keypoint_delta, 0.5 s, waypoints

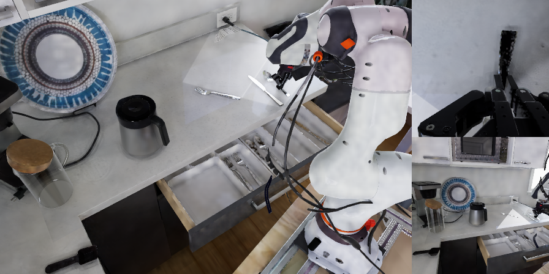R 317 921 1083, -8 99 12, -84 0 -55, 10. Camera 936, 0 76 65, 100 0 0

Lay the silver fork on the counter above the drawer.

R500495499521500514479500486
